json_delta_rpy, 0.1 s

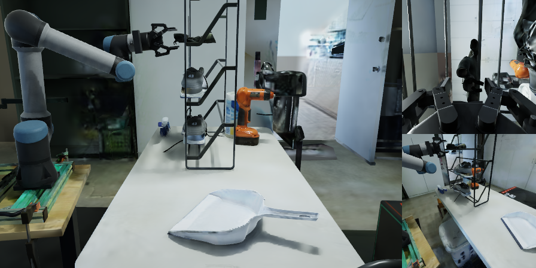R 568 128 463, 96 -25 10, 10 -1 -99, 60. Camera 462 -1319 447, 14 95 -27, 99 -15 0

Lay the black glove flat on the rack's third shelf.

{"arm": {"position": {"x": -4.8, "y": 1.0, "z": -0.1}}}
